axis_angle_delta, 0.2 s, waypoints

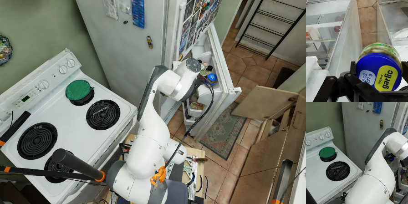R 315 44 343, 25 27 -93, -86 51 -8, 73. Camera -249 -5 1138, 50 12 -86, 24 -97 0

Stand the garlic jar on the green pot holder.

position: -3.2 4.0 1.6; rotation: 0.28 -0.44 0.86 9.8; gripper: 3.3
